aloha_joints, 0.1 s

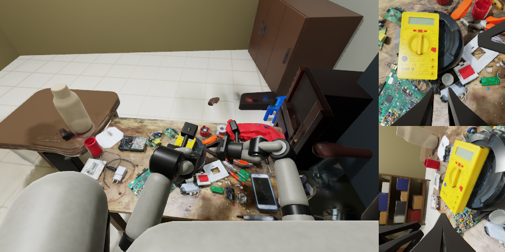R joints 16 2 2 -113 51 75 -13, 478 3 203, 38 85 -36, 13 -44 -89, 0. L joints 23 17 -24 -145 -6 79 3, 433 77 212, 60 -14 -79, -33 -94 -8, 15. Torso joints 520. Base. Camera 66 59 746, 69 1 -72, 0 -100 -1
[0.407, 0.297, -0.424, -2.539, -0.105, 1.386, 0.047, 0.17, 0.277, 0.035, 0.037, -1.970, 0.887, 1.301, -0.219, 0.00, 0.520, 0.000, 0.000, 0.000]

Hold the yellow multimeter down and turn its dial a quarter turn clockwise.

[0.407, 0.297, -0.424, -2.539, -0.105, 1.386, 0.047, 0.17, 0.277, 0.035, 0.038, -1.970, 0.887, 1.301, -0.219, 0.00, 0.520, 0.010, 0.001, 0.000]
